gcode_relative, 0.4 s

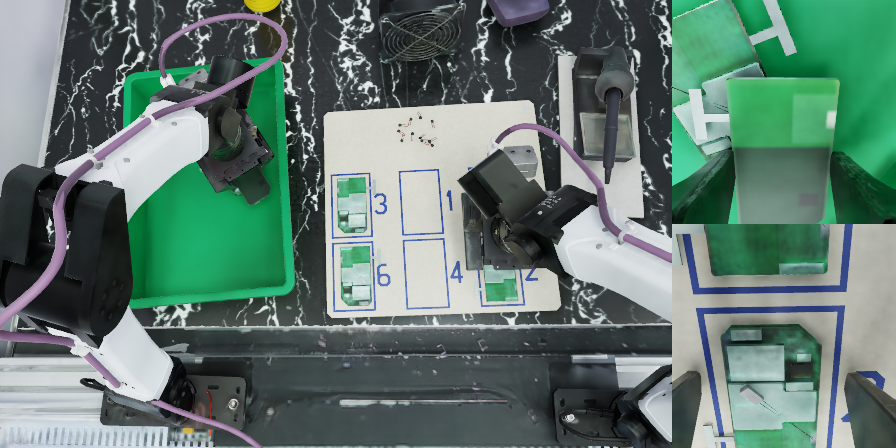R 218 -145 20, 30 1 -95, 5 -100 0, 67. L 344 237 24, 27 17 -95, 56 -83 1, 43. Camera 3 11 850, 29 9 -95, 4 -100 -8

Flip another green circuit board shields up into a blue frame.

T1 G91 G1 X0.6 Y0.5 Z3.5 A0.8 B-0.7 C0.0 S71.4
T2 G91 G1 X-0.1 Y0.0 Z-0.3 A0.0 B0.0 C0.0 S29.8
